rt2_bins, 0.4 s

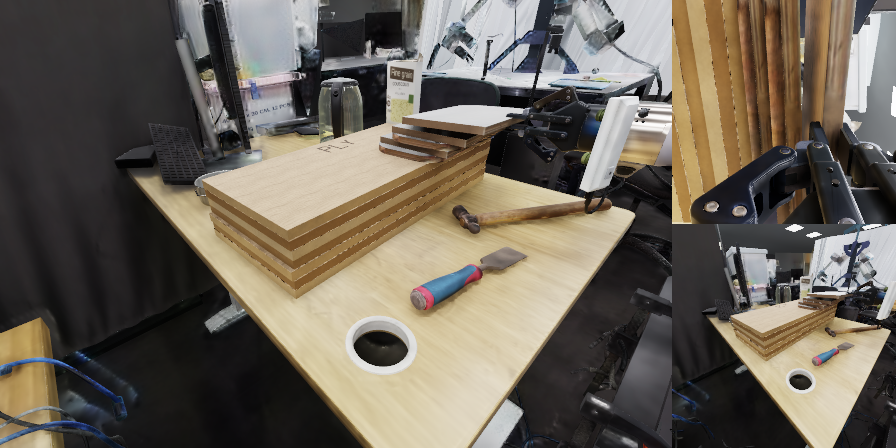R 465 -137 201, 99 12 -3, 4 -5 100, 15. Camera 164 513 357, 70 -51 -50, -61 -79 -4

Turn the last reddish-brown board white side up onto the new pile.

0 131 128 121 127 128 128 255
